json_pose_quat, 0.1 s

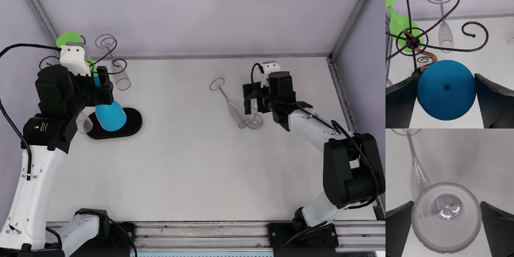R 422 -205 133, 79 18 -58, 23 -97 0, 90. L 324 280 346, 94 -7 -34, -7 -100 1, 75. Camera -184 2 958, 51 2 -86, 0 -100 -3
{"right": {"position": [0.422, -0.205, 0.133], "rotation": [0.051, -0.883, -0.103, -0.455], "gripper": 0.090}, "left": {"position": [0.324, 0.280, 0.346], "rotation": [0.026, 0.818, -0.026, 0.574], "gripper": 0.075}}

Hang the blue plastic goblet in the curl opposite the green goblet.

{"left": {"position": [0.324, 0.279, 0.348], "rotation": [0.027, 0.816, -0.028, 0.577], "gripper": 0.063}}
